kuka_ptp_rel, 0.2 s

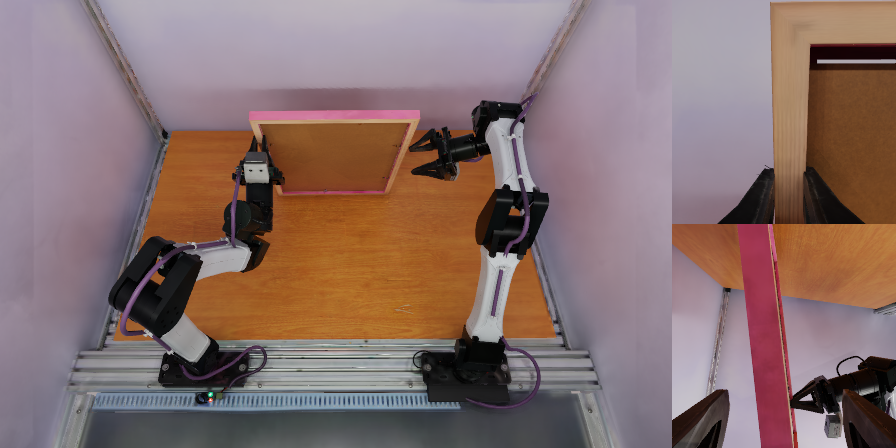R joints -6 132 132 -94 -63 77, 446 -196 238, 6 89 -45, -99 0 -14, 59. L joints -29 92 39 82 -27 14, 406 163 343, 90 1 43, 1 -100 0, 15. Camera -163 4 967, 51 -1 -86, 0 -100 1

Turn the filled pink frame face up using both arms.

R: PTP_REL {A1 0.03, A2 -0.08, A3 -0.28, A4 0.23, A5 0.00, A6 -0.05}
R: GRIP(60.2)
L: GRIP(0.0)
